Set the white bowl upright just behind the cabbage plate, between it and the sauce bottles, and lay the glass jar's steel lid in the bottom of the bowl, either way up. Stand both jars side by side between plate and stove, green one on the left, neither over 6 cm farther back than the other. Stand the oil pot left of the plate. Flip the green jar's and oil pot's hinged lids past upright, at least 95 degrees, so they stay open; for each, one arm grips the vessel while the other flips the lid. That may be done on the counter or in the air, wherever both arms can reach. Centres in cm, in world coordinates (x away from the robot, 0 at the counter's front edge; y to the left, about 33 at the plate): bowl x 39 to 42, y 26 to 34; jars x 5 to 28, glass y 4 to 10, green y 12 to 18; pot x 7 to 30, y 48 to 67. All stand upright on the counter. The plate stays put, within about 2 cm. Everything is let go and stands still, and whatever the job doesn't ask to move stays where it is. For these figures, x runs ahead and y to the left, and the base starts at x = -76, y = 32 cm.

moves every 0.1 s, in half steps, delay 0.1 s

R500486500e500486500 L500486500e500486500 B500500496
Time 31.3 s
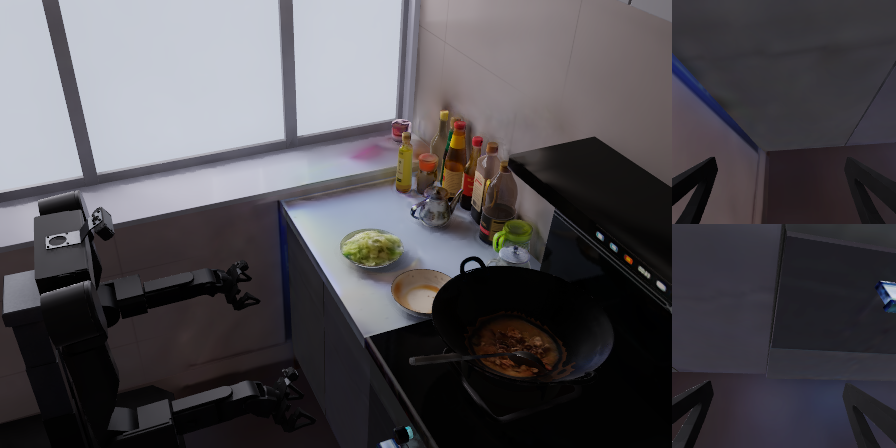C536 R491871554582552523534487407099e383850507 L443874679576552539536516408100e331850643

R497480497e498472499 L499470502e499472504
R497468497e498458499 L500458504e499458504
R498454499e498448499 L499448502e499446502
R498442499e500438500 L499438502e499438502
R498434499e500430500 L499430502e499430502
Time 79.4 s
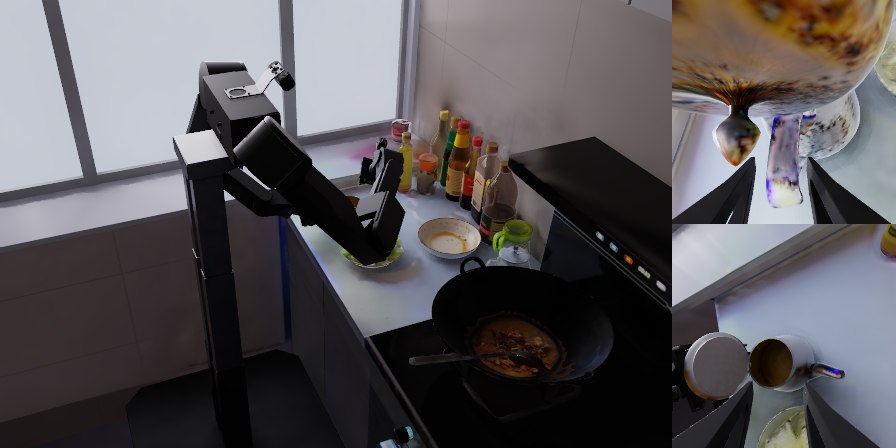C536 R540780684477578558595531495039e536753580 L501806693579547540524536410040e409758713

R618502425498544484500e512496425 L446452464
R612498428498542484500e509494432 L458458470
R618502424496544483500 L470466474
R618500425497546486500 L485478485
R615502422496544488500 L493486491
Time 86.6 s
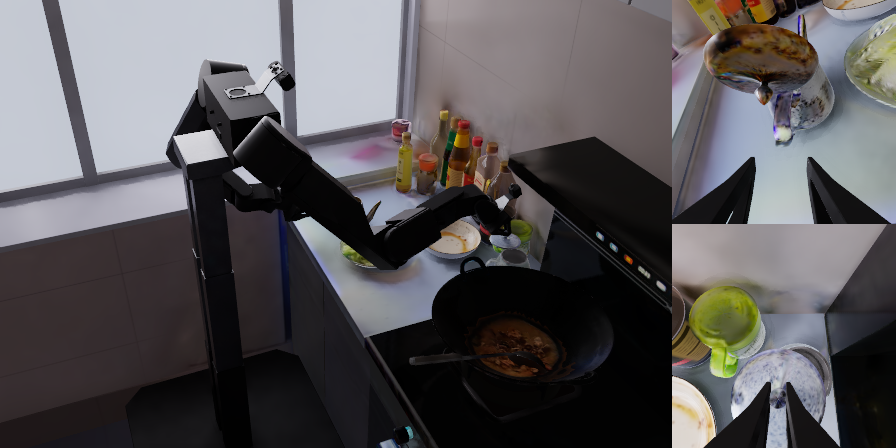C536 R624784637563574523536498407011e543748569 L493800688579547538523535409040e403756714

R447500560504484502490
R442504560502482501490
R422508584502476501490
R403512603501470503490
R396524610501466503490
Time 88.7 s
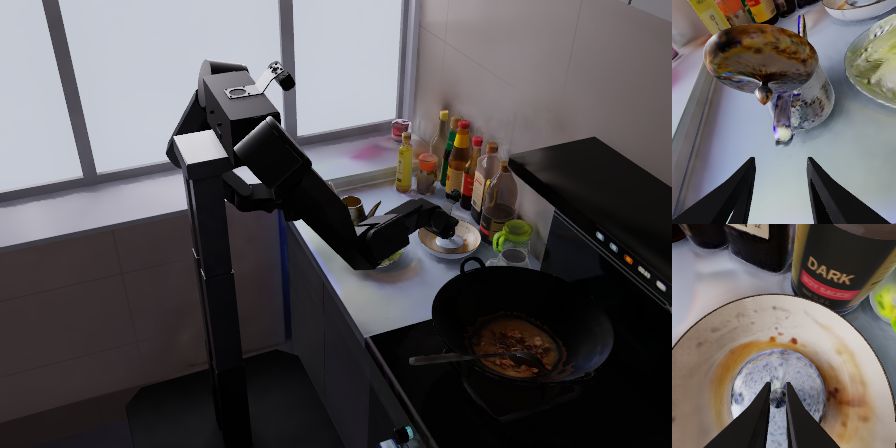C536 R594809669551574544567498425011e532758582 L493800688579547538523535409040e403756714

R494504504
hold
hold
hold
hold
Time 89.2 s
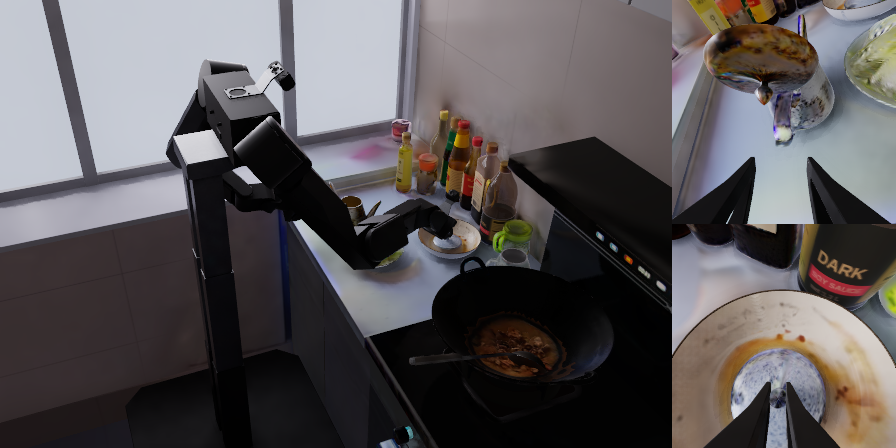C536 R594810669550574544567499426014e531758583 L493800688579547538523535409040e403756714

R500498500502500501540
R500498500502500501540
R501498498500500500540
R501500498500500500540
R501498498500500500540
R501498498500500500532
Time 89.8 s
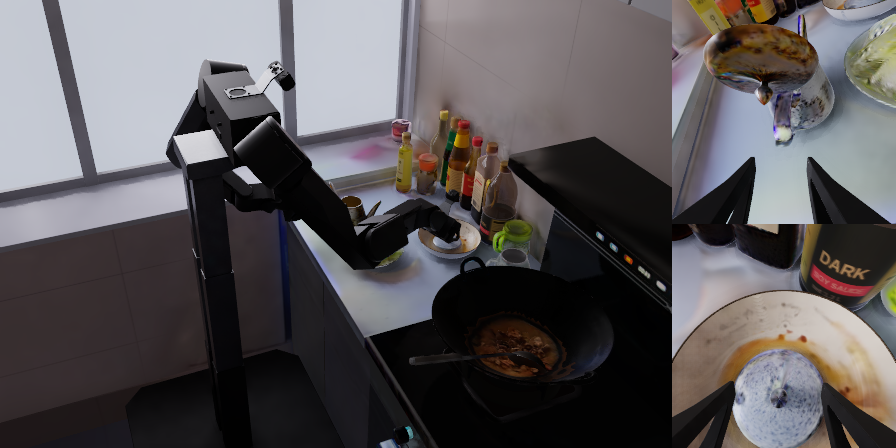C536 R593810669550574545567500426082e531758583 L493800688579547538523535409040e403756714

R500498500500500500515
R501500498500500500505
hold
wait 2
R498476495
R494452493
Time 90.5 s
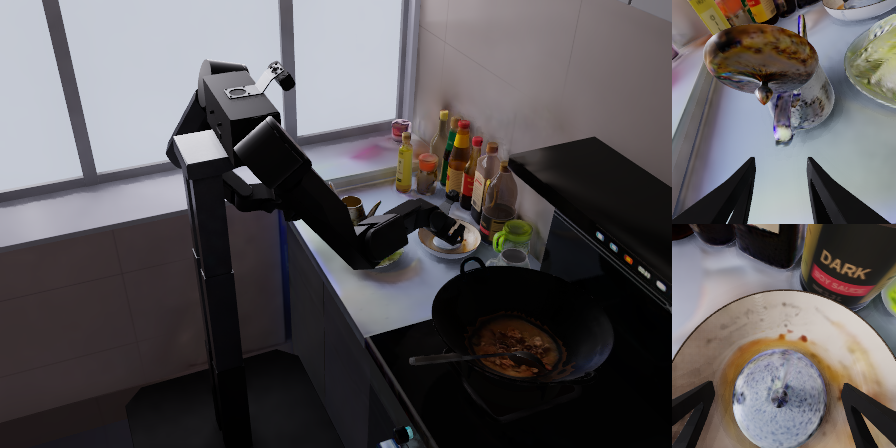C536 R593810669549576544567500426097e531758582 L493800688579547538523535409040e403756714

R505432487502504494500
R519428480502506494500
R545438454502512494500
R572444430502520494500
R598452406500526496500
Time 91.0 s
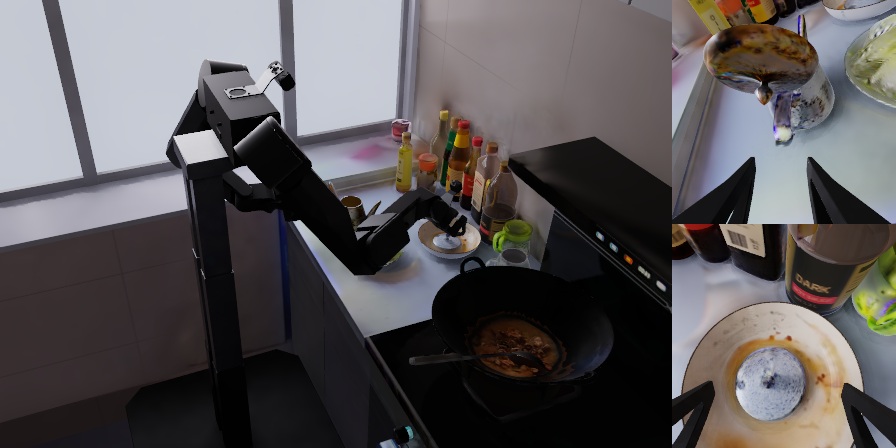C536 R599799659553576538559500419097e533757575 L493800688579547538523535409040e403756714

R605456403500528496500
R603458415502526496500
R592468424502524496500
R581486425498522499500
R574492427498522499500
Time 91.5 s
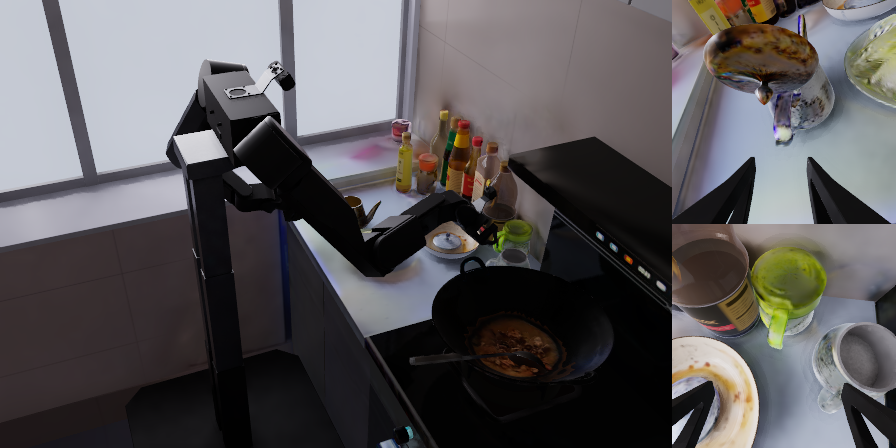C536 R617793642560574529544500410097e538753570 L493800688579547538523535409040e403756714

R572488430500522500500e519480497
R568488435500520500500
R556488450498516499500
R544486462498510499500
R530486476499506497500
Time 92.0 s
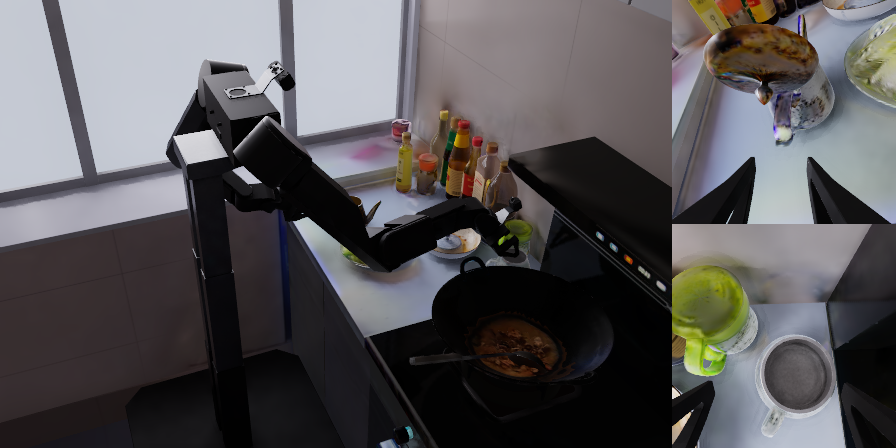C536 R629793630563575521532500405097e541750569 L493800688579547538523535409040e403756714

R520488482
R513488490
R512488492
R511486494
R512488492
R511488494
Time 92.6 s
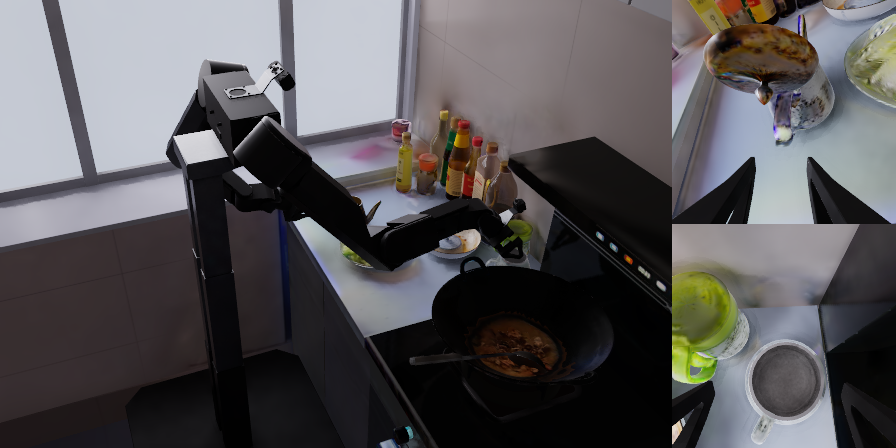C536 R630792629563575520531500405097e542749569 L493800688579547538523535409040e403756714

R508492492
R503496497
hold
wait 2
R506518502
R513536505
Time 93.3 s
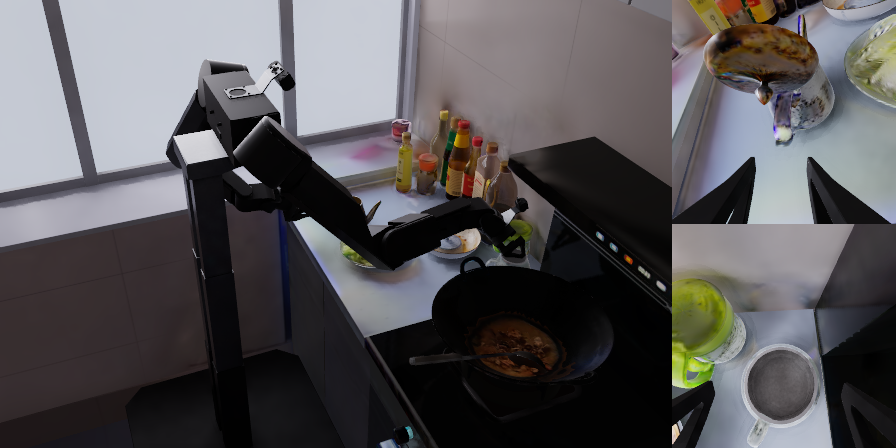C536 R632792628565573520531499405097e543748570 L493800688579547538523535409040e403756714

R511550505
R504554517
R498542521
R496532514
R498516510
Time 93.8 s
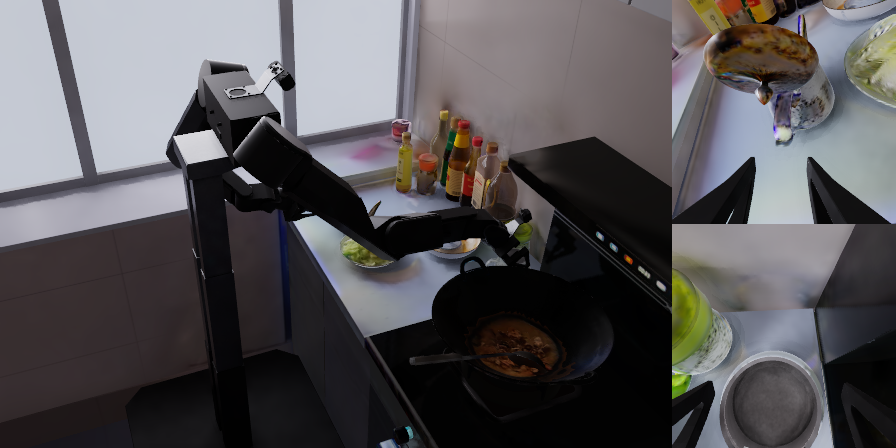C536 R636801628565574519530498405097e545745574 L493800688579547538523535409040e403756714

R496506509
R494500515
R493498517
R493498517
R493498517
R494498515
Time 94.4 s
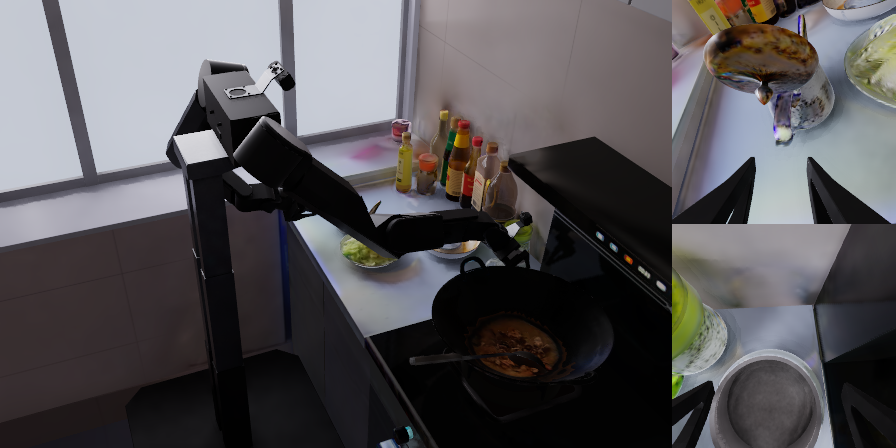C536 R635802629564574519530498405097e545745575 L493800688579547538523535409040e403756714

R496500509
hold
hold
hold
hold
R500500500502500501460
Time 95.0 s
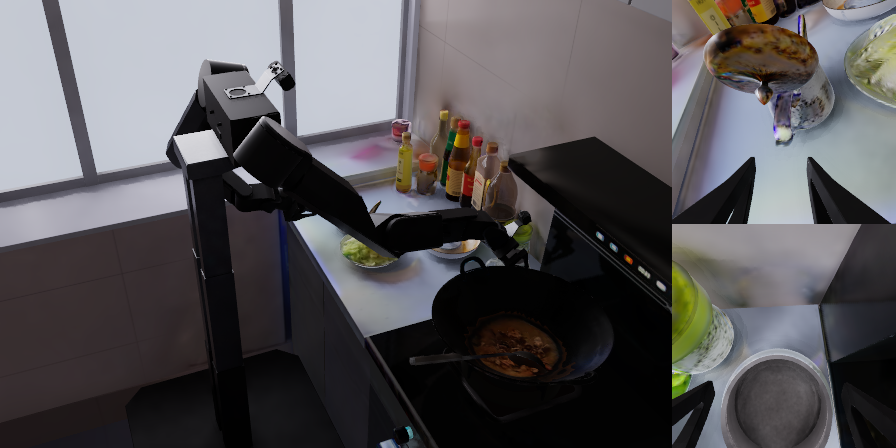C536 R635802629564574519530499405090e545745576 L493800688579547538523535409040e403756714

R500500500502500501460
R500498500500500500460
R500498500500500500460
R500498500500498500460
R501500498500500500460
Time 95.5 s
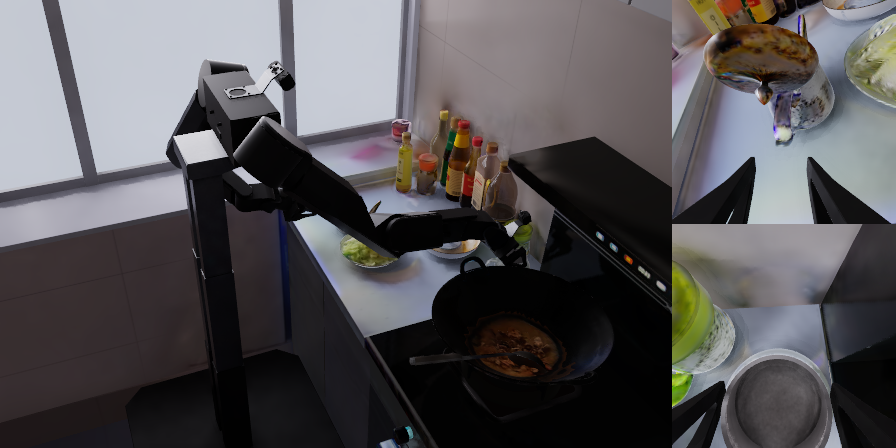C536 R635802630564574520530500405079e545745576 L493800688579547538523535409040e403756714

R502476496
R501452498
R506454502502498494490
R510468498501498492490
R508484490
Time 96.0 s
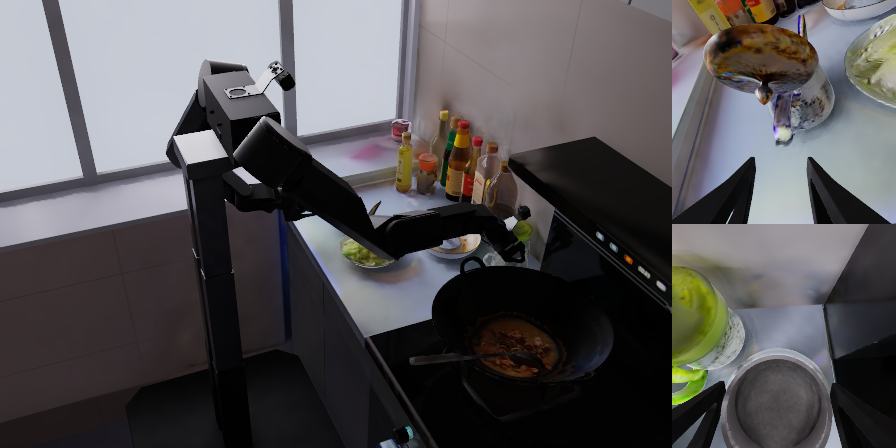C536 R634798631562575521530501405079e544746574 L493800688579547538523535409040e403756714

R506490490
R508490492
R508488492
R507488494
R505490498
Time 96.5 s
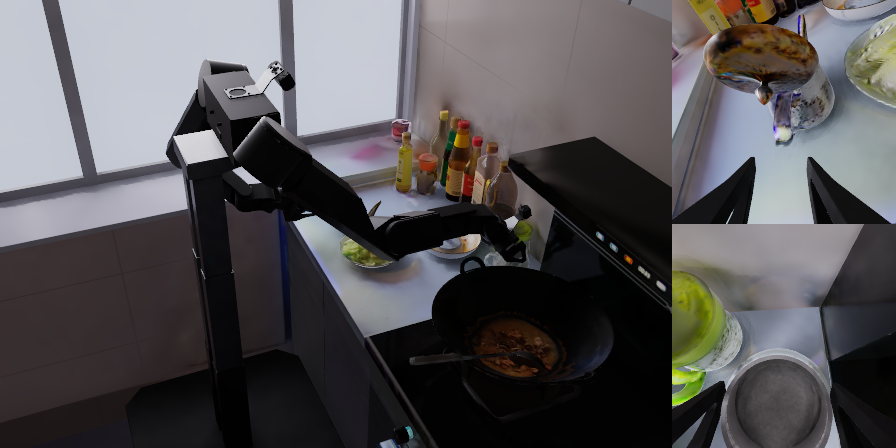C536 R634797630563575520530500405079e544746573 L493800688579547538523535409040e403756714

R503496499
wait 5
R482496497
R464494494
R432490491
R406494487502496501490
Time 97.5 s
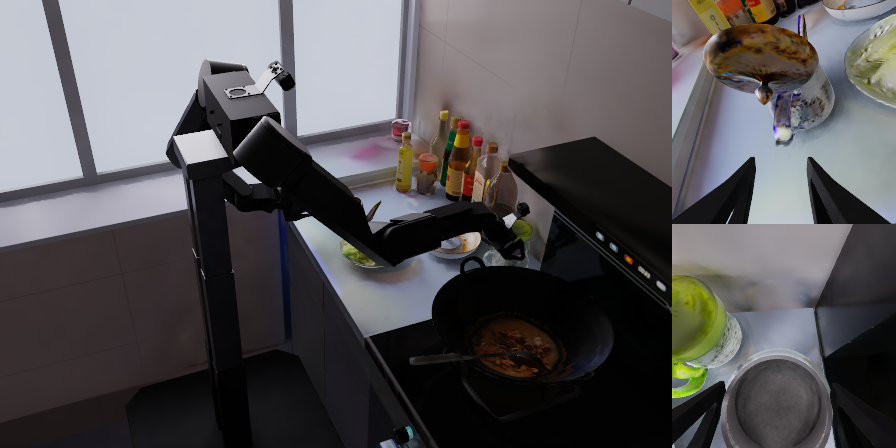C536 R629795627564575518528500404079e539750568 L493800688579547539523535409040e403756714

R385486485503492497490
R377476483504494495490
R375468478504494495490
R376466476504494495490
R378466464503492497490
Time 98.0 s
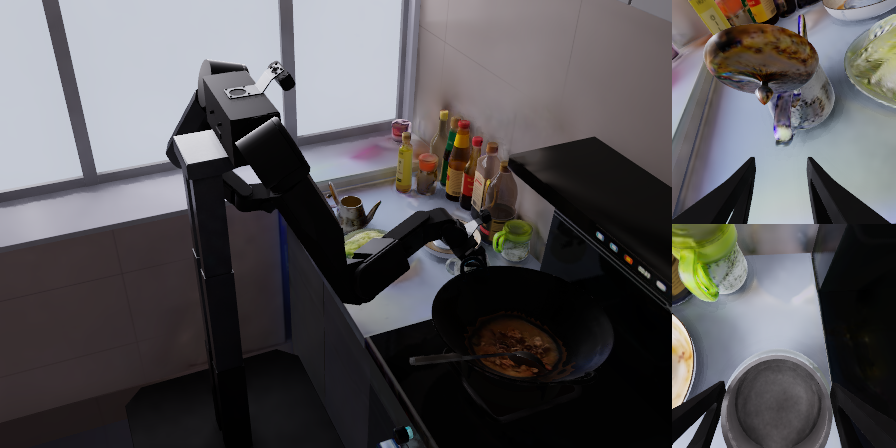C536 R600794618563575518529499404079e522762550 L493800688579547539523535409040e403756714

R380468454504490500490e416522420
R387474438503486497490e413510407
R390484430504486500490
R400498422502486501490
R409508427503486499490
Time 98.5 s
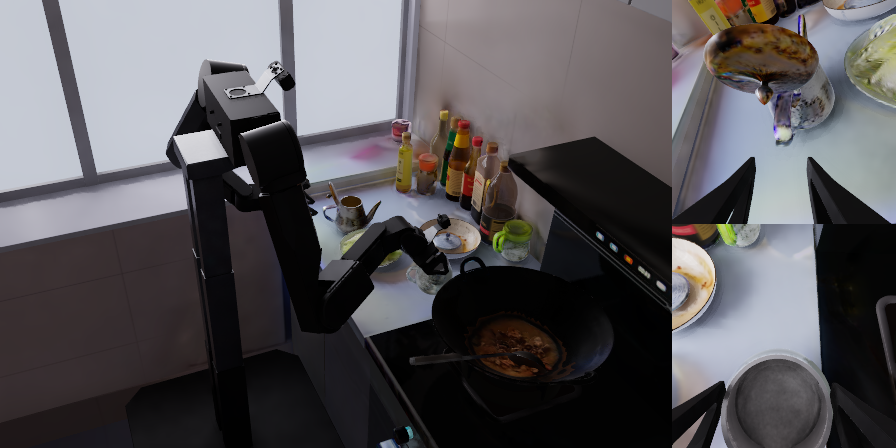C536 R571791601562574527541499409079e502764527 L493800688579547539523535409040e403756714

R424524442502490501490
R436538452500492504490
R462546471500494504490
R484546482
R498540490
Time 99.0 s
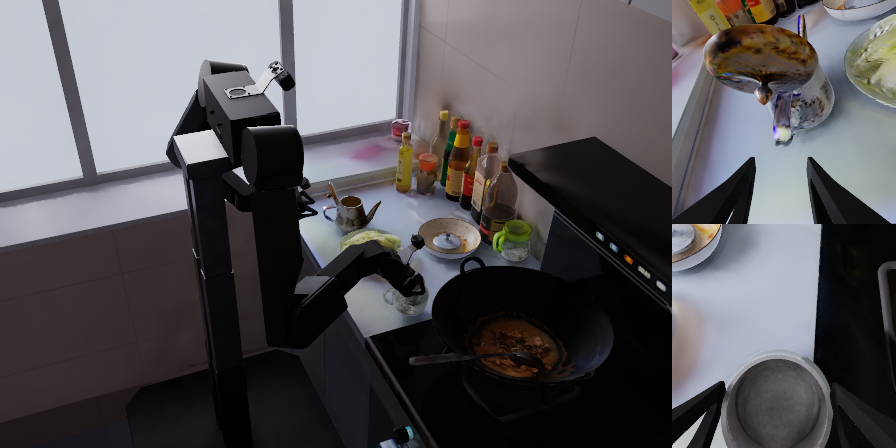C536 R561799594561573531547498412079e491760515 L493800688579547538523535409040e403756714

R493540491500504506490
R493526497e484508506
R489518500502502505490
R489512500
R493510497
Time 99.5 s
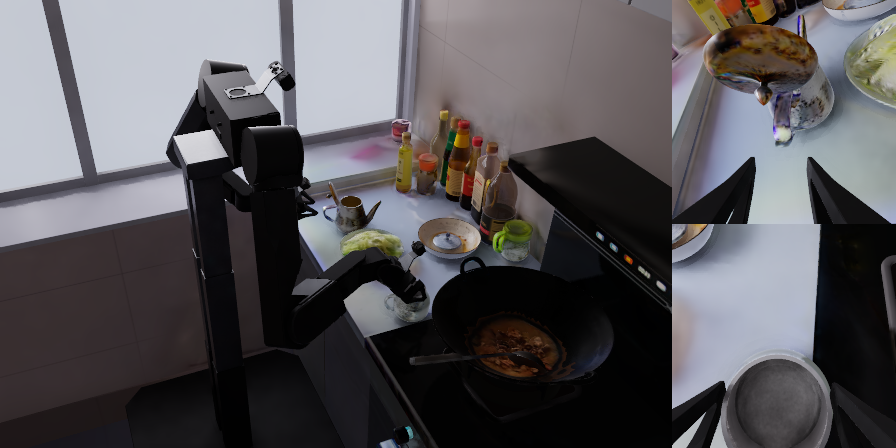C536 R561802593561573531547499412079e490760515 L493800688580547538523535409040e403756714

R494510498
R494510498
R494508500
R496504500
R496504500
R496504500
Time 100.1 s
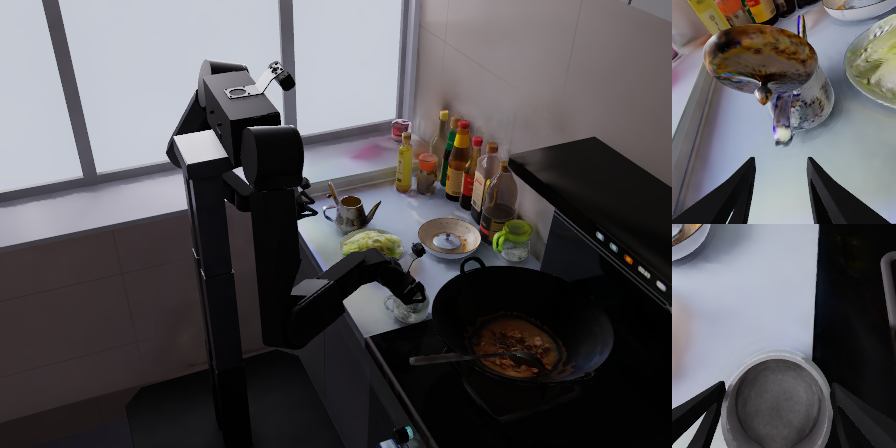C536 R561802593560573531546500411079e489760515 L493800688580547538523535409040e403756714

R496504500
R496504500
R495502502
R495502502
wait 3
R500500500499500502514
R500500500499500502513
R501498498500500500512
R503496499
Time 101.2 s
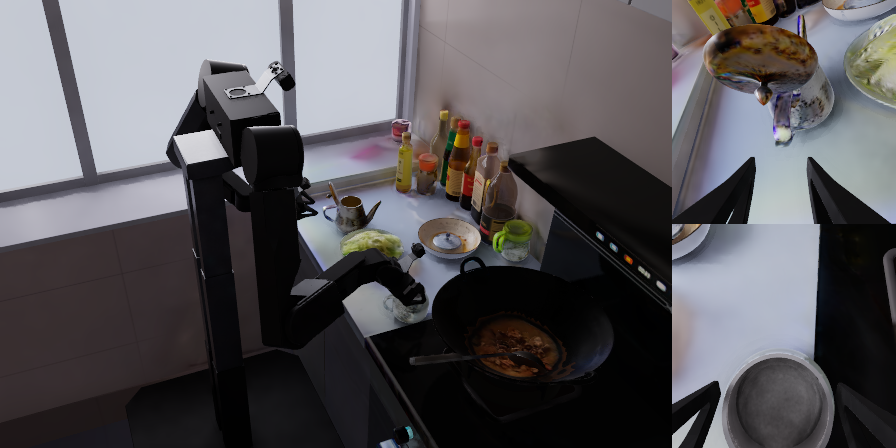C536 R561803593560574531546500411090e489761515 L493800688580547538523535409040e403756714

hold
R504496500
R504496500
R499472497
R492448492
R495430502503498493500
R504430502504500486500
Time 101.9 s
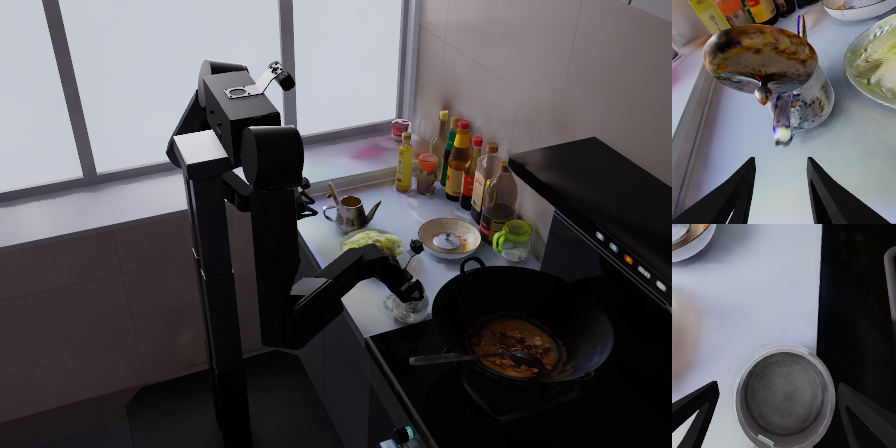C536 R559795593560573532546501411090e489761516 L493800688580547538523535409040e403756714

R529440525507504479500
R548448546511504474500
R575466579517506470500
R594486591516508468500
R597522594510508476500
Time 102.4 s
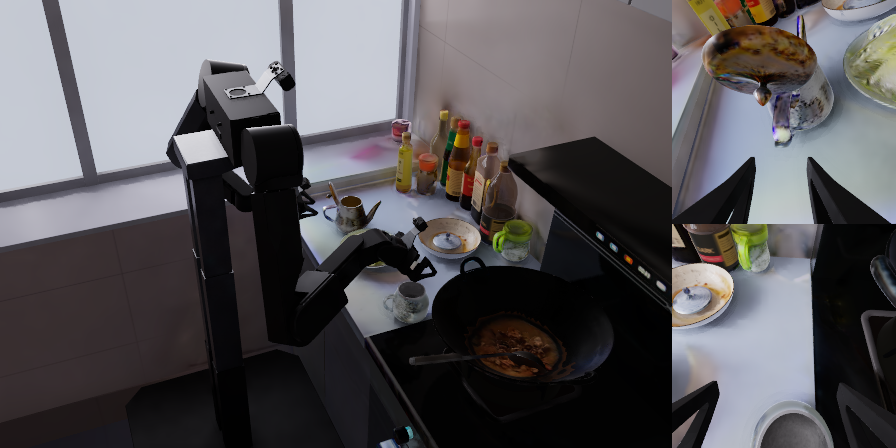C536 R572785605577553535541501409090e493765526 L493800688580547538523535409040e403756714

R595540589506508481500
R598544588503508482500e547528617
R595544589502508484500e549520622
R596542592505510487500
R598538588503508488500
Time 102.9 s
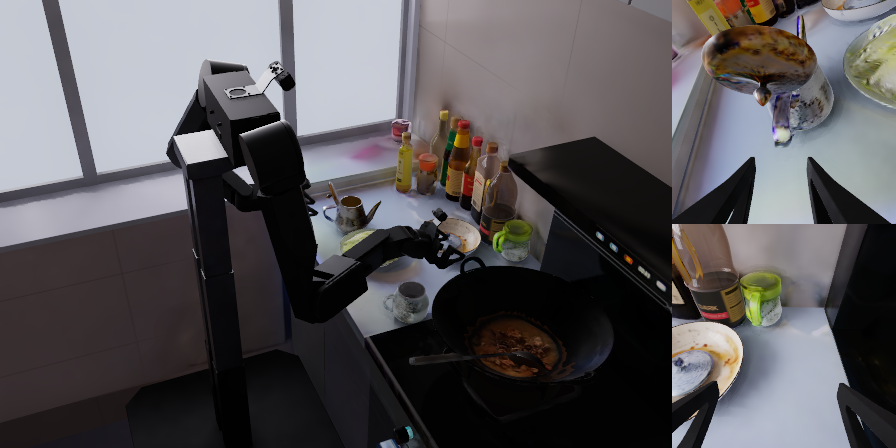C536 R595791630588534534536501407090e505772554 L493800688580547538523535409040e403756714

R593534584499506491500
R584534580500506494500
R567530564
R552528547497504501500
R538520529
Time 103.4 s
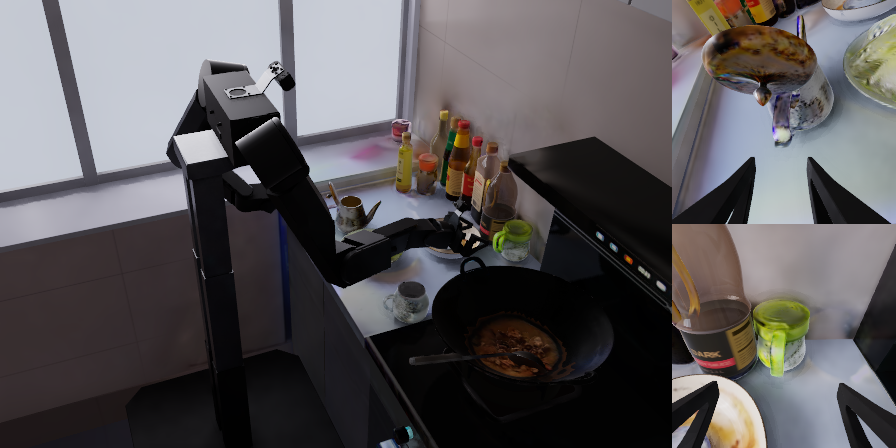C536 R613795649591524532533500406090e519767577 L493800688580547538523535409040e403756714

R530520521
R517510511
R509500504
R504496500
R504496500
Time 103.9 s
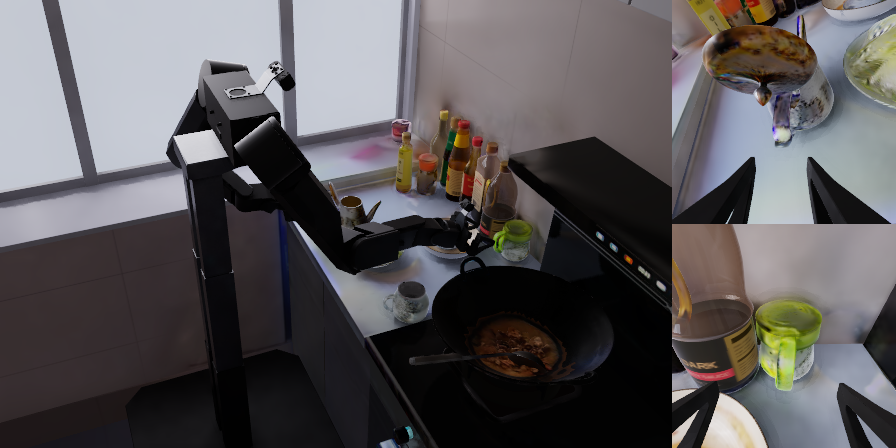C536 R617798651591526531532499405090e523764583 L493800688580547538523535409040e403756714

R504496500
R504496500
R504496502
R504496502
R503494503
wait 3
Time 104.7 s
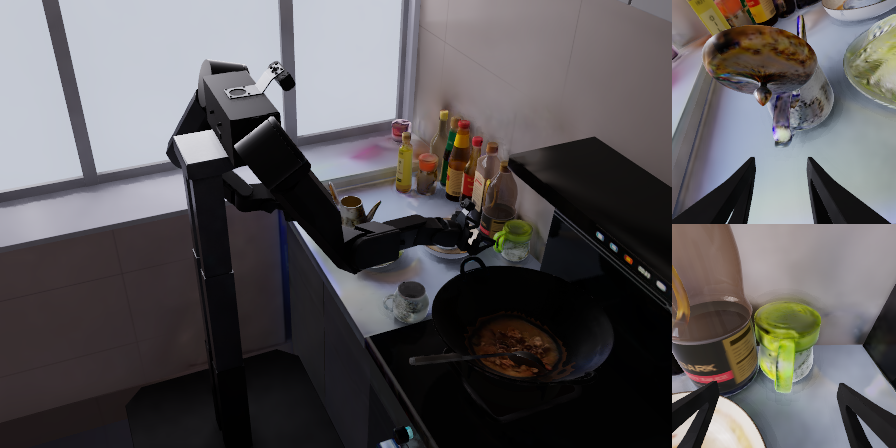C536 R617797652591526531532499405090e524763584 L493800688580547538523535409040e403756714

hold
hold
R515506500503504499460
R530512501503508499460
R537518505499508502460
R536520506497504501478
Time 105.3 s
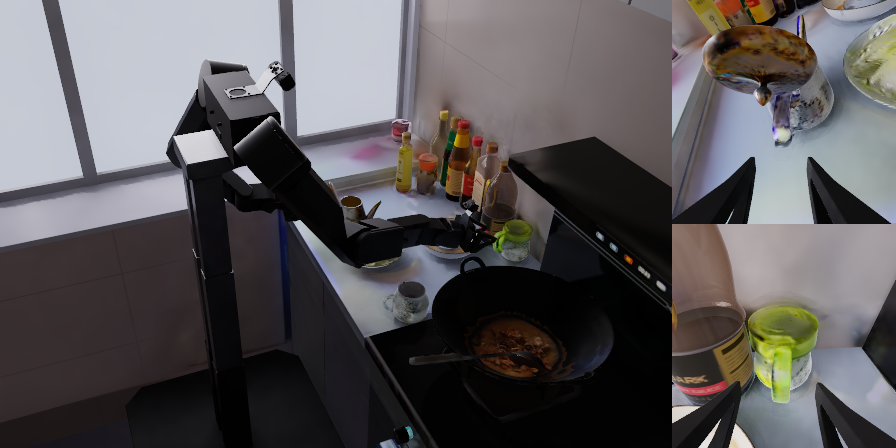C536 R623798653593523528529501404037e528758589 L493800688580547538523535409040e403756714

R532524502497502503494
R527528498496502505500
R515522495496502505500
R506520496496502505500
R499514497
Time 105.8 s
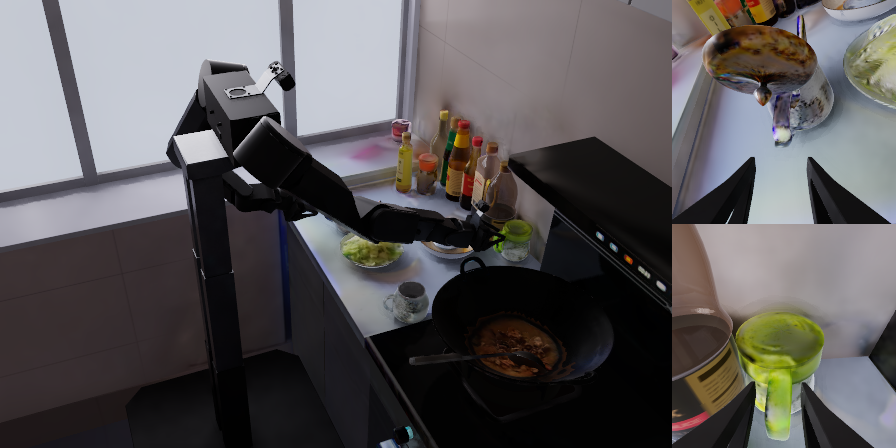C536 R629800654593523527528500404034e535750596 L493800688580547538523535409040e403756714

R497514497
hold
hold
hold
hold
R500498500500500500466
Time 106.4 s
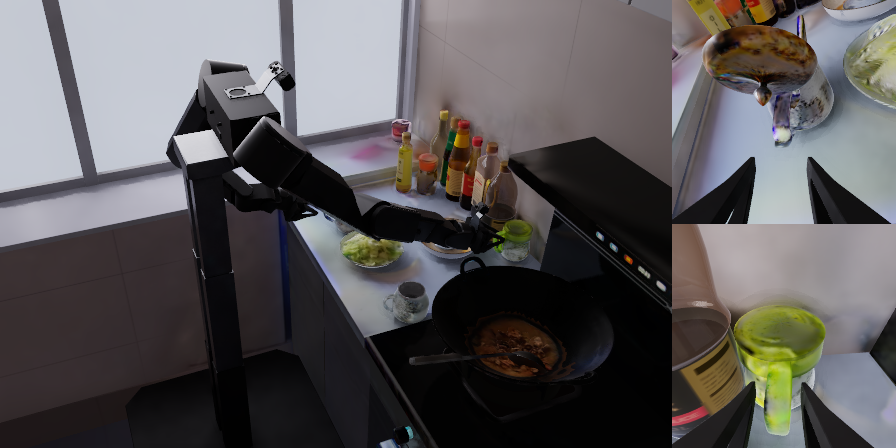C536 R628802654593525527528500404027e536749597 L493800688580547538523535409040e403756714

R500498500500500500466
R500498500500500500481
R500500500500500500484
R500500500500500500484
R500498500500500500484
R500474500
R500450500
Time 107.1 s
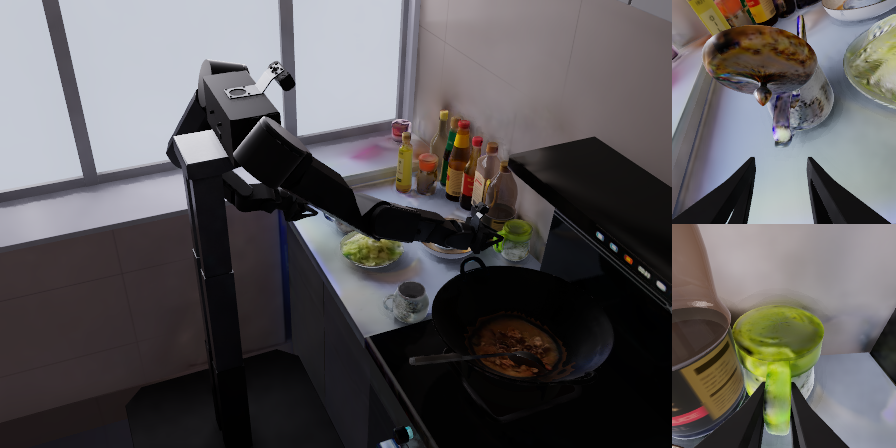C536 R628801654592529525526501403017e535751596 L493800688580547538523535409040e403756714

R500454500503496493490
R508464501502496490490
R514466502499498491490
R514466504499498491490
R514466504502498490490
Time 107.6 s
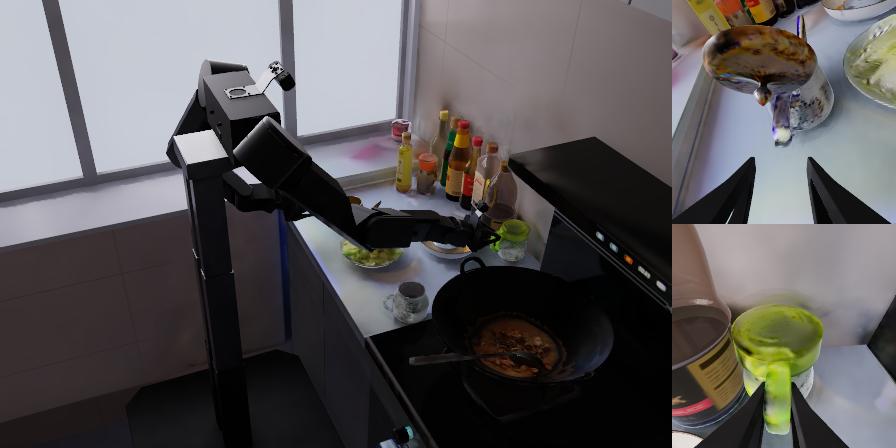C536 R626800653592529526527502404017e532754592 L493800688580547538523535409040e403756714

R514470502501498492490
R511476500
R508482501
R506488502
R501494503
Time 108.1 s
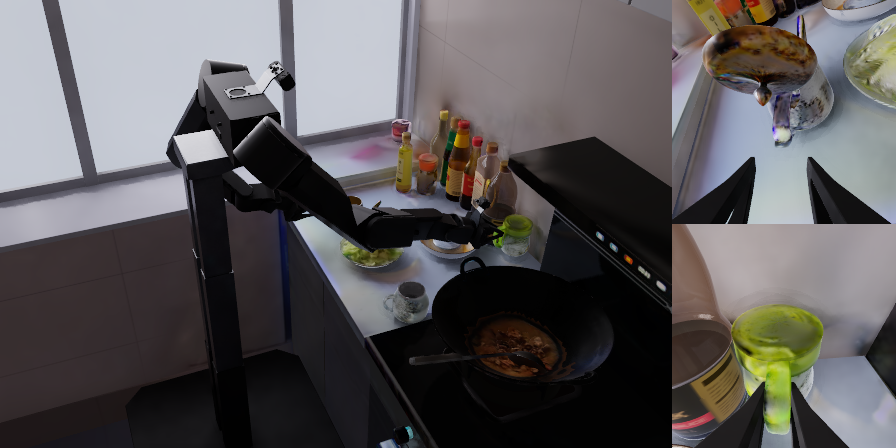C536 R628796653593526527528501404017e533754592 L493800688580547538523535409040e403756714

hold
hold
hold
R485502485 L500498500500500500461
R469500470 L500498500500500500461
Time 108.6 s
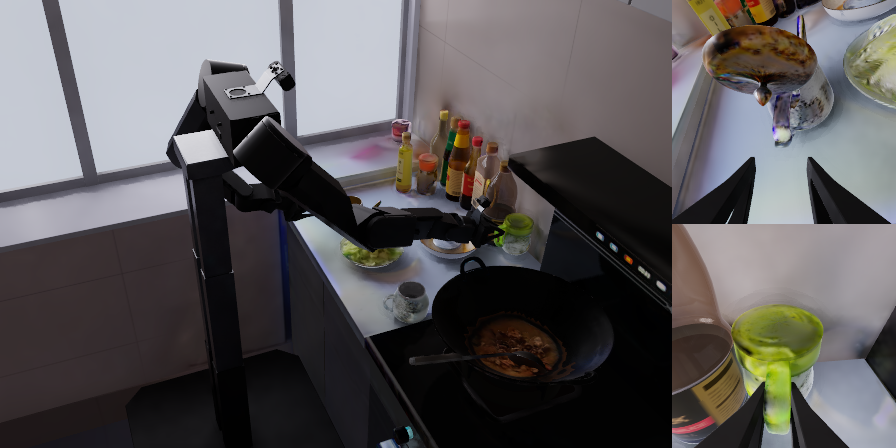C536 R628795653592527527528501404017e530756589 L493800688580547538523535409025e403756714

R450498449501498498490 L500498500500500500475
R435508436
R419496425502494496490
R403486421503492497490
R395470419504490495490
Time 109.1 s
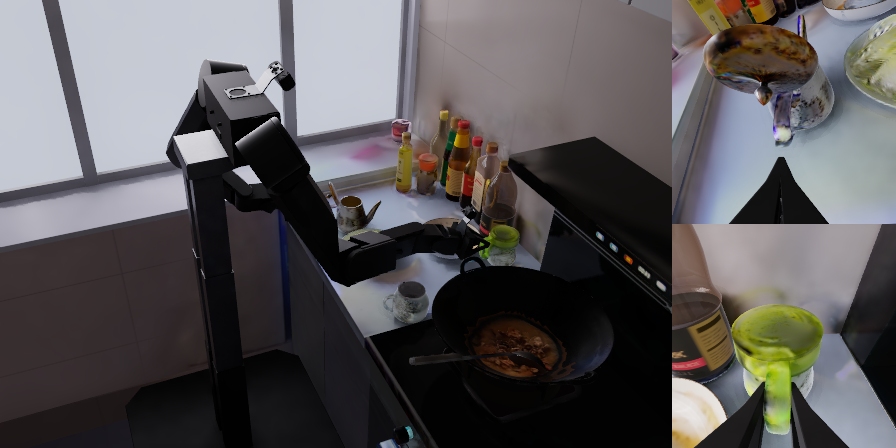C536 R611798637591528530531500405017e516768569 L493800688579547538523535409000e403756714

R391468424504488495490
R382462445504482495490
R374460459503478497490
R365458485503470497490
R363460502503464497490
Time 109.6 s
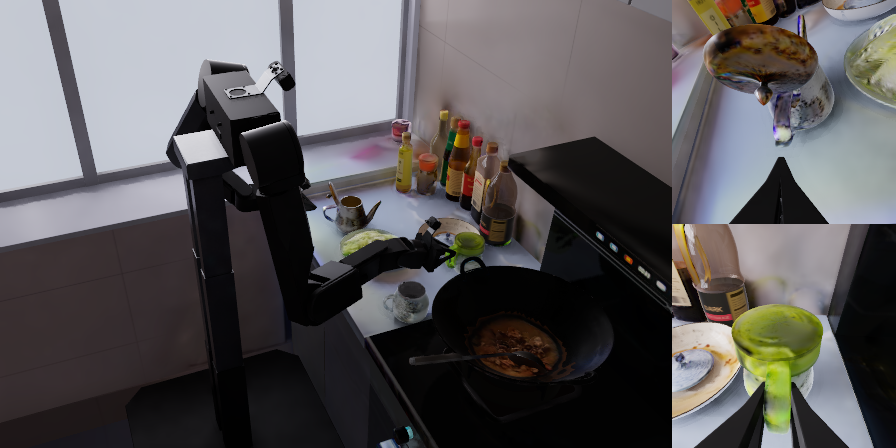C536 R579790624584526548549500413017e495772540 L493800688580547538523535409000e404756714

R361466505503464499490 L513496479499508502500
R362474499502468501490 L524496458498518504500
R368474478502476501490e425472425 L545490432493530506500
R372476460502482501490e417466422 L564484418493538506500
R387480433501494503490 L583474411490542502500
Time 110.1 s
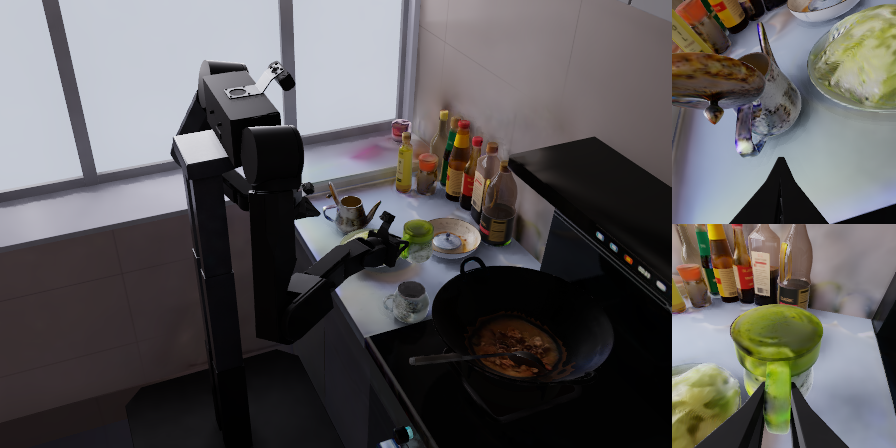C536 R546785621570525566569500427017e480765521 L502799674583553517498533406000e412757716

R409480412 L589476407488544504500
R434500414500506500490 L594474409490544504500
R447522424499508502490 L596474415493542506500
R467560443498508504490 L599478413495542507500
R480582455498506504490 L598482415498544506500
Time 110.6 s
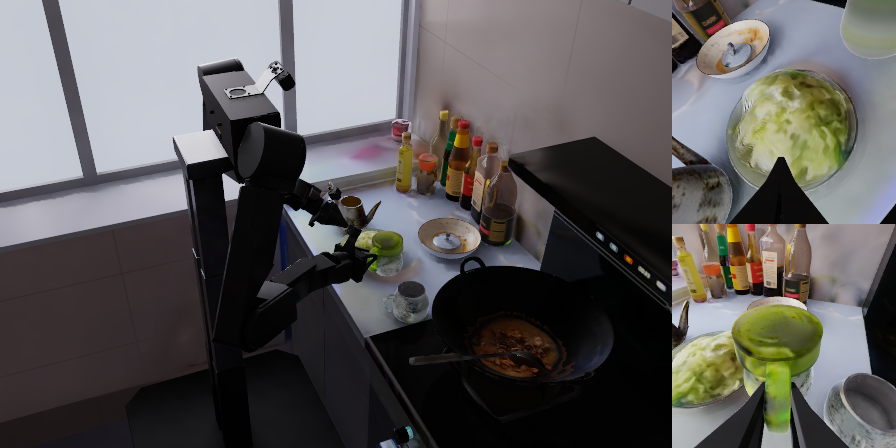C536 R533787606573521565567501425017e467757509 L524793649578558477457524413000e437759717

R492594466493504506490 L598494422501542509500
R493592475492504508490 L597498423502542510500
R495564487497504507490 L592502426503538508500
R496546494500504506490 L584506433503532508500
R501522498 L566514445502524510500
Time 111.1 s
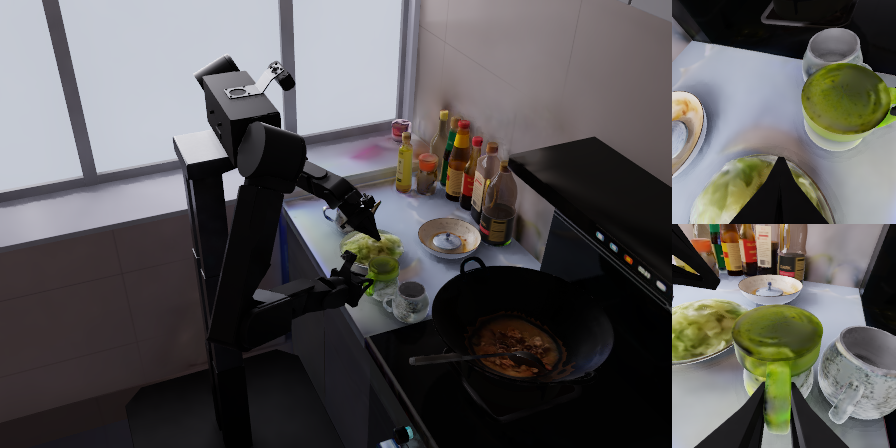C536 R532801602573524564566499425017e465757509 L542790629562562452428520433000e463758714

R501514498 L555516456503518508500
R498510499 L539518469502510505500
R498508499 L529516477502506505500
R499506497 L515514491
R500506496 L511508500
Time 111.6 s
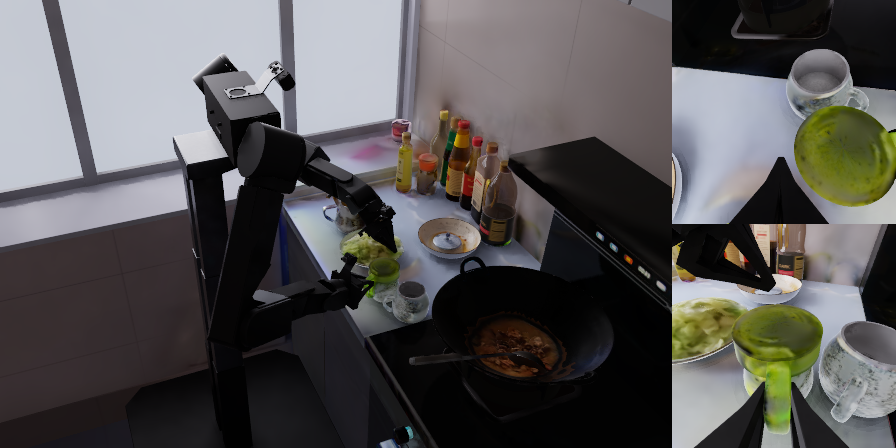C536 R532802602574524563565500424017e465757510 L550792620554565446421518442000e476755708

R497506497 L507508505
R496504498 L505506504
R498502499 L505506504
L505506504
L504504502
hold
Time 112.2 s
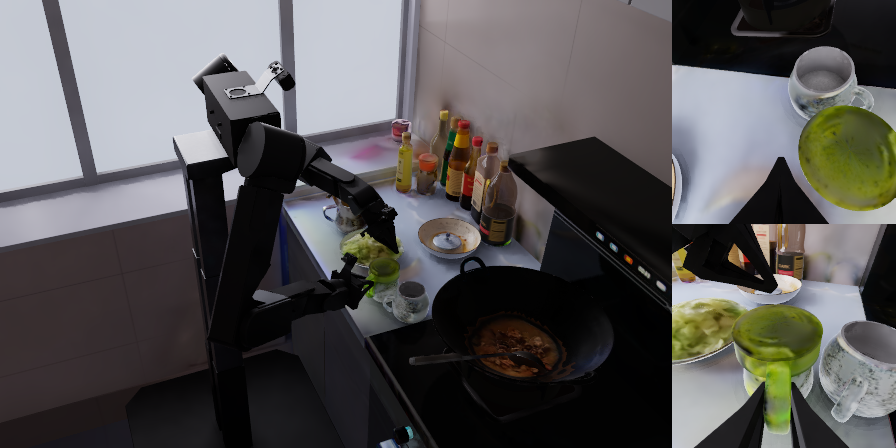C536 R532802602574524563565500424017e465757510 L551793621554566447421518441000e477755707

hold
hold
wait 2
L506514492
L510528482499500497500
L502528479
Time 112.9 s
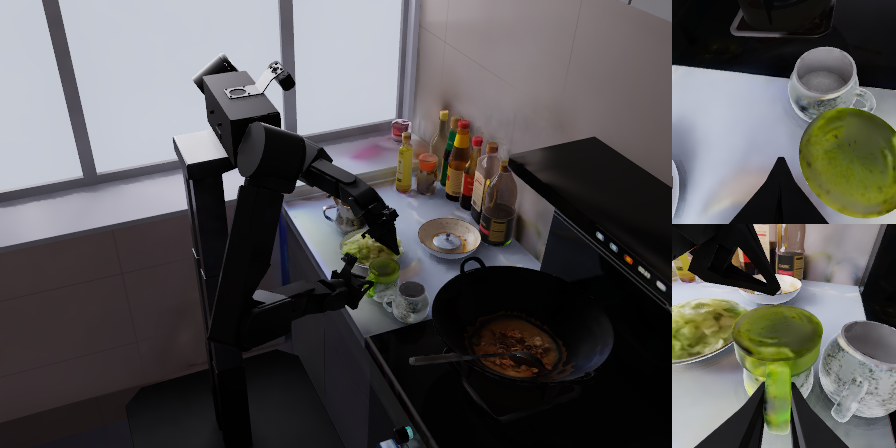C536 R532802602574524563565500424017e465757510 L552794619554564446421517441000e478755706

L491524481
L483516484
L475514481
L481510488
L487502490
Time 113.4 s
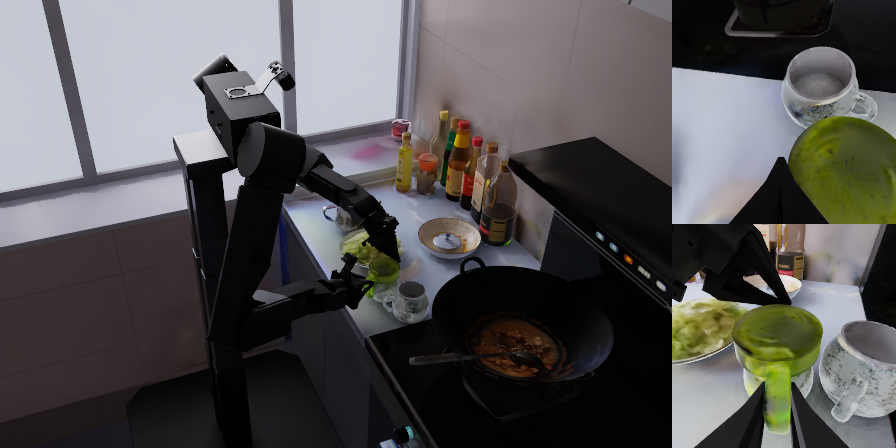C536 R532802602574524563565500424017e465757510 L552797617555565447422518441000e478757703

L487490490
L485478489
L483460484
L481444479494502498500
L473440471490504504500
